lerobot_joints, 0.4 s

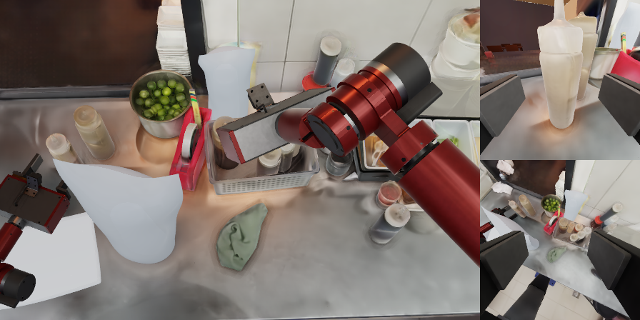R joints 46 101 133 45 -31 61 16, 442 -51 521, 51 22 -83, 40 -92 0, 64. L joints -83 -65 112 -95 -29 -4 9, 567 411 107, 92 -38 -12, -38 -92 0, 78. Camera 65 -11 1197, 42 -2 -91, -4 -100 0
{"right_j1.pos": 46.1, "right_j2.pos": 101.1, "right_j3.pos": 133.2, "right_j4.pos": 44.9, "right_j5.pos": -30.7, "right_j6.pos": 61.5, "right_j7.pos": 15.7, "right_grip.pos": 82, "left_j1.pos": -82.9, "left_j2.pos": -65.1, "left_j3.pos": 112.1, "left_j4.pos": -95.1, "left_j5.pos": -29.1, "left_j6.pos": -4.1, "left_j7.pos": 8.7, "left_grip.pos": 100}

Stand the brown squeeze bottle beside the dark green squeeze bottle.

{"right_j1.pos": 46.1, "right_j2.pos": 101.1, "right_j3.pos": 133.2, "right_j4.pos": 44.9, "right_j5.pos": -30.7, "right_j6.pos": 61.5, "right_j7.pos": 15.7, "right_grip.pos": 82, "left_j1.pos": -79.5, "left_j2.pos": -64.2, "left_j3.pos": 109.2, "left_j4.pos": -101.0, "left_j5.pos": -28.5, "left_j6.pos": -0.9, "left_j7.pos": 8.2, "left_grip.pos": 100}
